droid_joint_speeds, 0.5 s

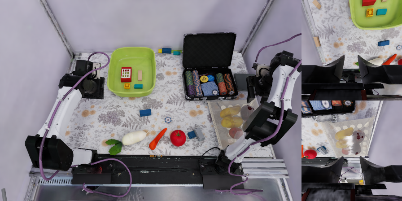R joints -30 97 96 -80 -5 -29, 267 -455 199, 19 1 -98, 0 -100 -1, 59. L joints -6 74 70 -56 -3 -2, 291 286 195, 50 0 -86, -3 -100 -2, 49. Camera -182 6 950, 51 2 -86, 1 -100 -2

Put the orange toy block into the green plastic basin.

[0.00, 0.00, 0.00, 0.00, 0.00, 0.00, 0.34, 0.01, 0.00, 0.00, 0.00, 0.00, 0.00, 0.45]
